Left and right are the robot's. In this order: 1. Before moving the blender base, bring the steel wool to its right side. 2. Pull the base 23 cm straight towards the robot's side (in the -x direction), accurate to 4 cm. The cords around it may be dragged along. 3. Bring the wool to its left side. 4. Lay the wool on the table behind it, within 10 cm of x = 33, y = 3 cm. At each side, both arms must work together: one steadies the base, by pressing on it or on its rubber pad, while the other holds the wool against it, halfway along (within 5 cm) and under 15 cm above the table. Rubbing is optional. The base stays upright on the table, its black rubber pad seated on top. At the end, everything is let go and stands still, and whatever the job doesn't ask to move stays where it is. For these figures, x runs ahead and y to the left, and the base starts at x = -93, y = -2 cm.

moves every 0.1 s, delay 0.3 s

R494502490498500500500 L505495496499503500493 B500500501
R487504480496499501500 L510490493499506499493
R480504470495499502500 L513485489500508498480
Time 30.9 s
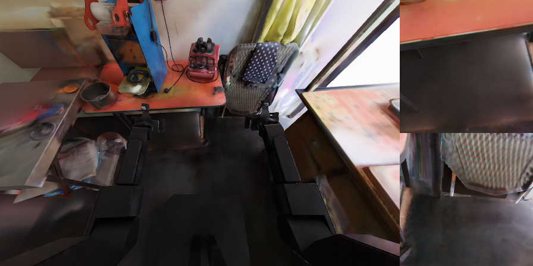C560 R576629349507552585599485501099e584608230 L442634346491556582599514501099e437608229

R475509463493498503500 L512485485499509499485
R469508464494498503500 L513484485499509500493
R472502477497498504500 L509487491500506500500
R470502477497498505500 L510486491500506500485
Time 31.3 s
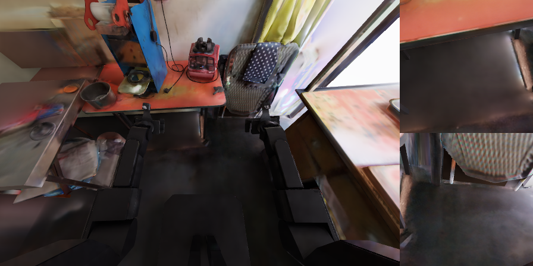C560 R575631341508558581599485501099e583608226 L446632343499558581599511493080e436608227

R471503472496499504500 L513487487498508499485
R465507464494499505500 L515484485499509499492
R470506473495498504500 L509488490500506500500
R473502477497499504500 L510488489500506500486
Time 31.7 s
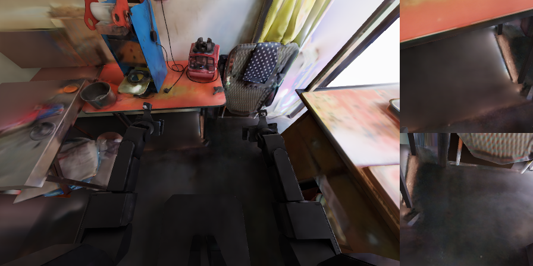C560 R570633332506564577599486503099e582609218 L451628339508560580598509483065e433607225

R473501473496499504500 L513487486498508500486
R467506463494499505500 L515485484499510500492
R473505473496499504500 L509488490500506500500
R474503476496499504500 L509489489499506500485
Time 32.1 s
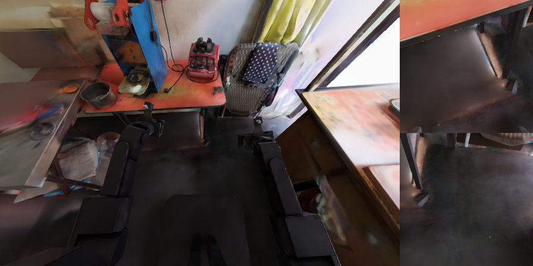C560 R564635322505569572599488505099e578609211 L456624335517561577596507474050e430607223

R473502473495499504500 L514488486499509499485
R467505464494499505500 L514485485499509500493
R474504473495500504500e491497482 L508489489499506500500
R475501476496500504500e493496485 L511488490500507499485
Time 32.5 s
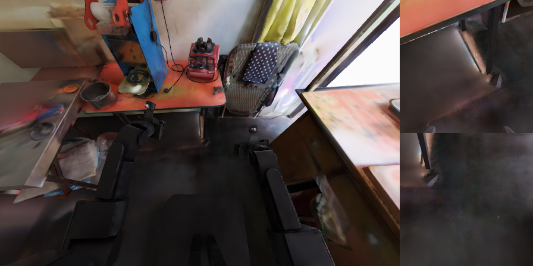C560 R558638311503575566599490507099e575608204 L461619331526562574593505464034e428606222

R474500474496498504500 L513488486499508499485
R475504466494499504500 L514486486499509500492
R479505472495500503500 L510489489499506500500
R477500480497500504500 L508491491500505500486
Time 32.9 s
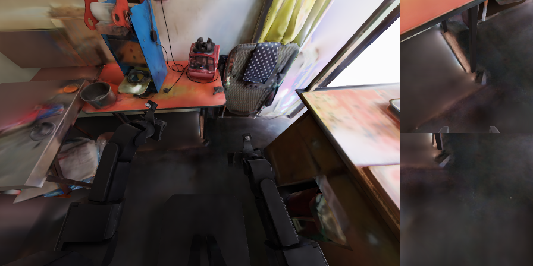C560 R550640301500579561599494508099e573607197 L465615327534563570589502455018e425605222

R479498484497500504500e495497491 L509490491500506500486
R480499482497500504500e497497491 L507491491500505501500
R482500484498498503500 L506492493500504500500
R489501485498499502500 L506493494500504500500
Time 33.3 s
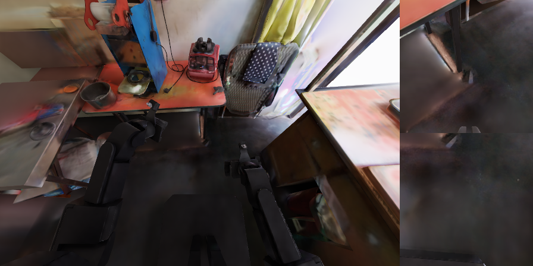C560 R546643292499583555600495508099e571606191 L469612324541563566585500447001e424604222

R490500487 L505494495500503500500
R490499489498500502500 L504493496500503500500
R490499490e502498497 L504493496501503501500
R489498491499500502500e502498498 L503493497501503501500
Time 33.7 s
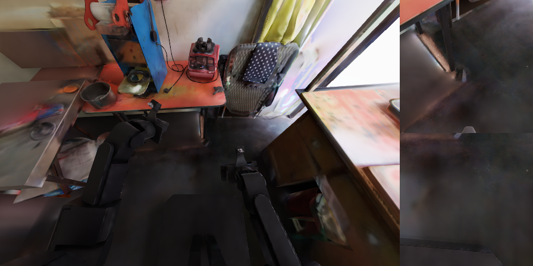C560 R542643287497585552600497510099e571605189 L471610322544564563582499443000e422603222

R488499490499498501500 L504493496
R496499492 L503494497
R497500493 L502495498
R498498496 L501496499
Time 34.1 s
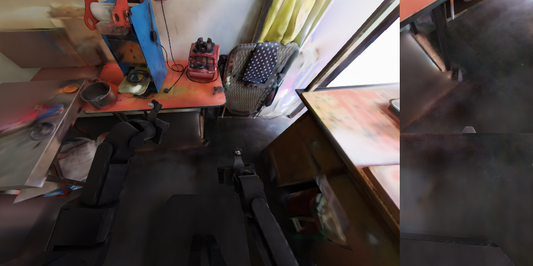C560 R539644285496586551600499509099e571605188 L472610320546564562581499441000e422603222

R498498496 L501497499
R498498496 L501497499
R498499496
R499499497
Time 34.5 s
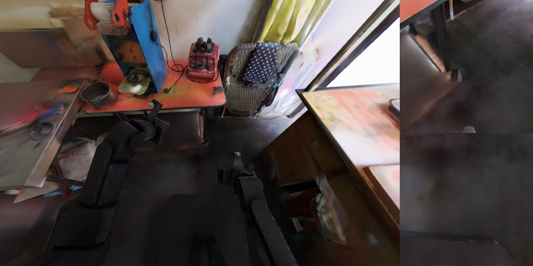C560 R539644284496586550600499509099e571604187 L473609320546564562581499441000e422603222

hold
hold
hold
hold
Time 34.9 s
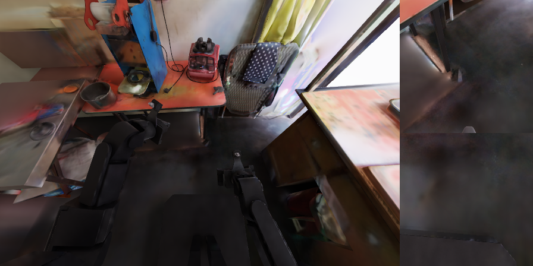C560 R538644283496586550600499509099e571604187 L473608320546564562580500440000e422603222

hold
B505499500
B510499501
B515498501
B518498501
B520497501
B520497501
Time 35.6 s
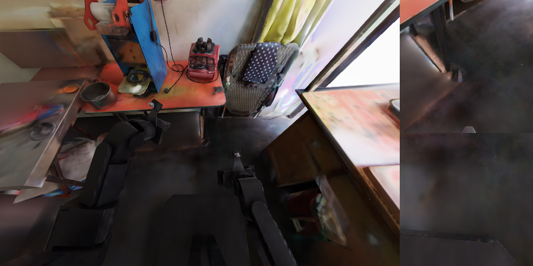C560 R538644282496586550600500509099e571604187 L473608320546564562580500440000e422603222

B520497501
B520497501
B520497501
B520497501
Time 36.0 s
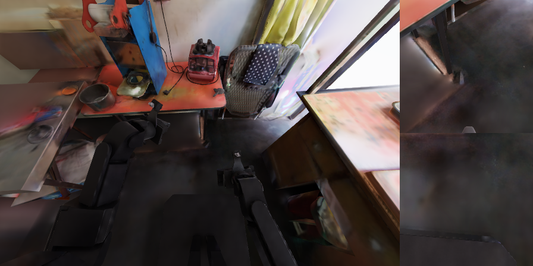C560 R538644282496586550600500509099e571604187 L473608320546564562580500440000e422603222

B520497501
B521497501
B521497501
B521497501
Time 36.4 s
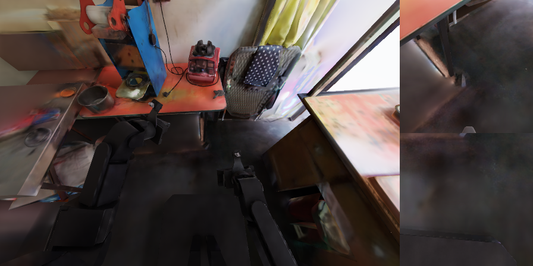C560 R538644282496586550600500509099e571604187 L473608320546564562580500440000e422603222

B521497501
B520497501
B520497501
B520497501
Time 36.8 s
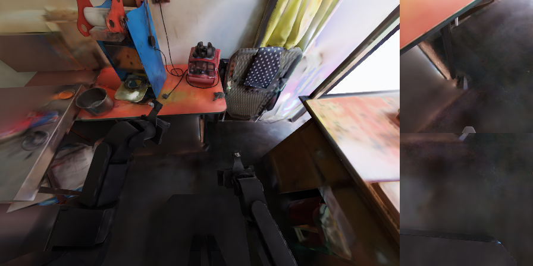C560 R538644282496586550600500509099e571604186 L473608320546564562580500440000e422603222

B520497501
B520497501
B520497501
B520497502
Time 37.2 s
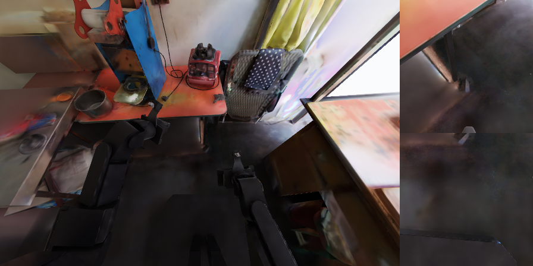C560 R538644282496586550600500509099e571604187 L473608320546564562580500440000e422603222

B520497502
B520497501
B520497501
B521497501
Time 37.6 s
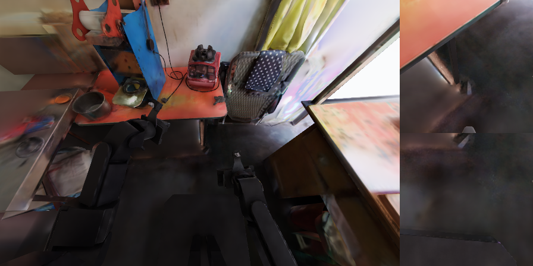C560 R538644282496586550600500509099e571604186 L473608320546564562580500440000e422603222

B521497501
B521497501
B520497501
B520496501
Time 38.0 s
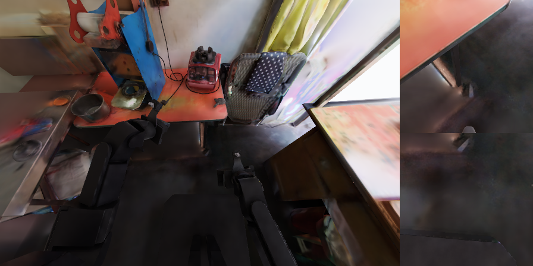C560 R538644282496586550600500509099e571604186 L473608320546564562580500440000e422603222

B520496501
B520497501
B521497501
B521497501
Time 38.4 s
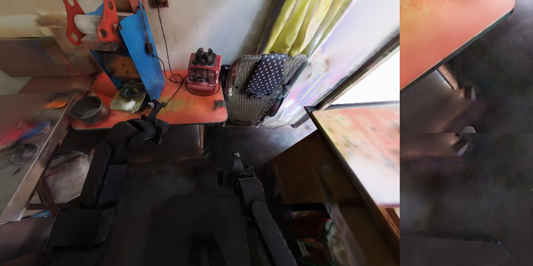C560 R538644282496586550600500509099e571604187 L473608320546564562580500440000e422603222

B521497502
B520497502
B520497501
B520497501
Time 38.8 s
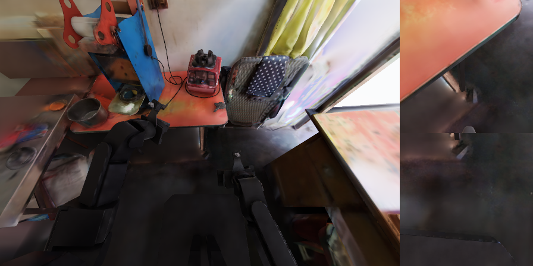C560 R538644282496586550600500509099e571604186 L473608320546564562580500440000e422603222

B520497501
B520497501
B520497501
B520497501
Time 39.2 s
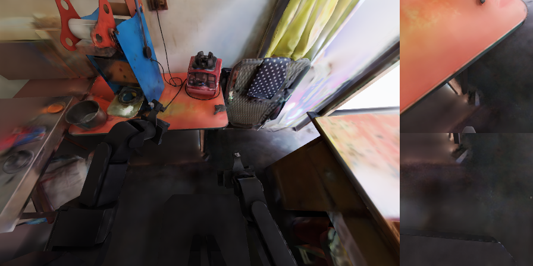C560 R538644282496586550600500509099e571604187 L473608320546564562580500440000e422603222

B520497501
B521497501
B521497501
B521497501
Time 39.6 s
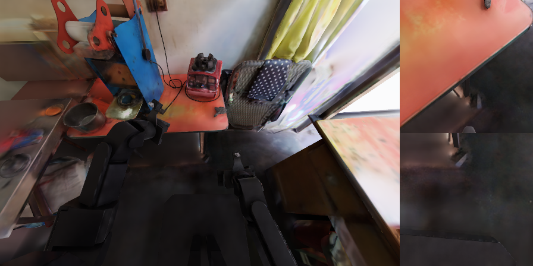C560 R538644282496586550600500509099e571604187 L473608320546564562580500440000e422603222

B520496501
B520496502
B520497502
B520497501
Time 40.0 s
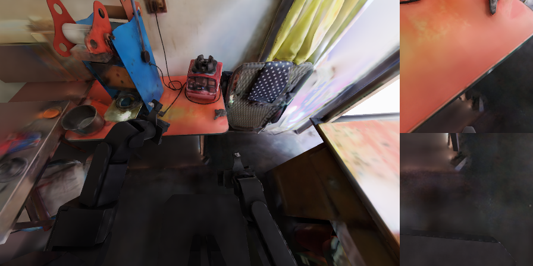C560 R538644282496586550600500509099e571604186 L473608320546564562580500440000e422603222

B520497501
B520497501
B520497501
B521497501
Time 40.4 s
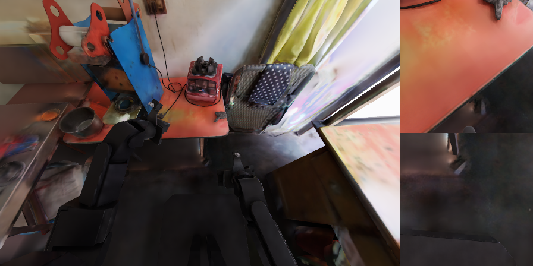C560 R538644282496586550600500509099e571604187 L473608320546564562580500440000e422603222

B521497501
B521497501
B520497501
B520497501
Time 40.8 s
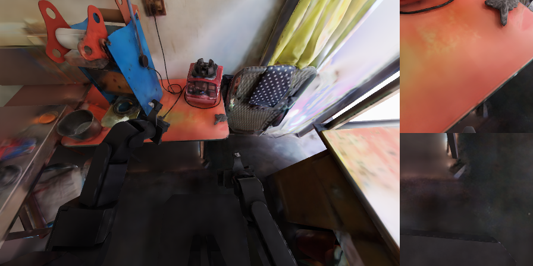C560 R538644282496586550600500509099e571604186 L473608320546564562580500440000e422603222

B520497501
B520497501
B520497501
B520497502
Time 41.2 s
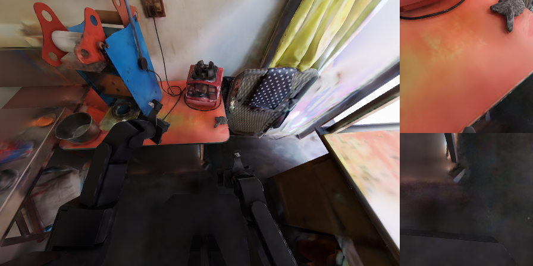C560 R538644282496586550600500509099e571604187 L473608320546564562580500440000e422603222

B520497501
B521497501
B521496501
B521496502
